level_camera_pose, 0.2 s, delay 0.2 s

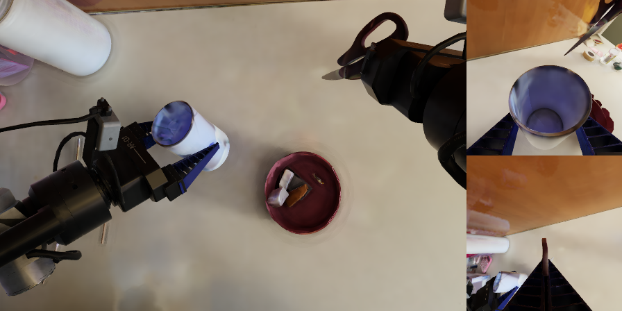R 3 625 161, -43 69 58, 83 56 -5, 6. L -236 756 93, 74 42 52, 67 -39 -63, 66. Camera 861, -24 97 8, 97 24 0
R501656290457569558583556495006 L441689273574542552567461437066

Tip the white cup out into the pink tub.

R501656290457569558583556495000 L432695275565543562573487433025
